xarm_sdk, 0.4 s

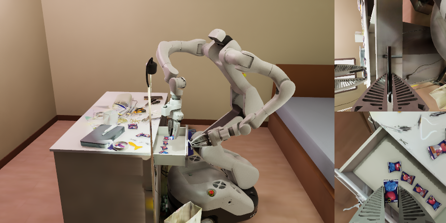R 374 129 125, 8 2 -100, 32 -95 0, 36. L 250 159 62, 84 -39 -37, -34 16 -93, 9. Camera 985 1683 896, -33 -88 -34, -94 35 0
right.set_servo_cartesian([373.7, 128.8, 125.5, 179.8, -4.7, 18.6])
right.set_gripper_position(252)
left.set_servo_cartesian([250.4, 158.9, 61.9, -111.9, 0.1, -114.7])
left.set_gripper_position(66)

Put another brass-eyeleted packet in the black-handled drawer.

right.set_servo_cartesian([363.9, 130.7, 72.5, 179.5, -4.3, 19.8])
right.set_gripper_position(228)
left.set_servo_cartesian([250.7, 158.9, 61.9, -111.9, 0.1, -114.8])
left.set_gripper_position(40)
